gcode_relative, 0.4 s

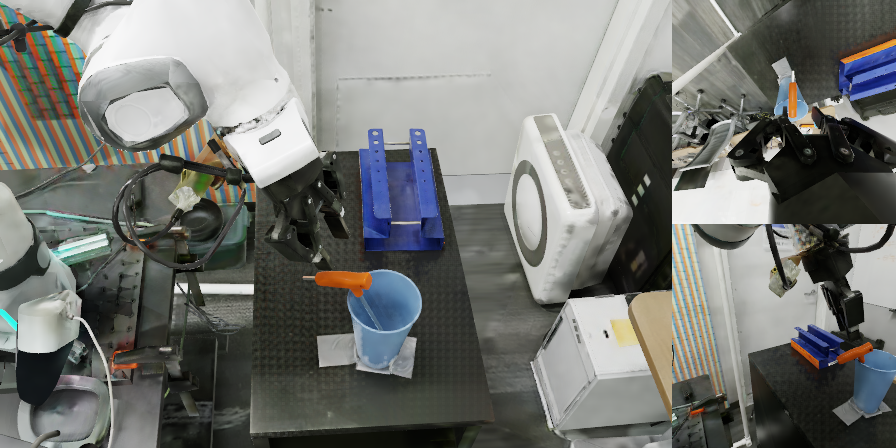R 458 -95 203, 36 -16 -92, 43 90 2, 46. Camera 437 -536 804, 4 62 -78, 100 -5 1

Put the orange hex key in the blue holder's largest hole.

G91 G1 X0.8 Y-0.5 Z-0.2 A-0.2 B0.1 C0.0 S46.1
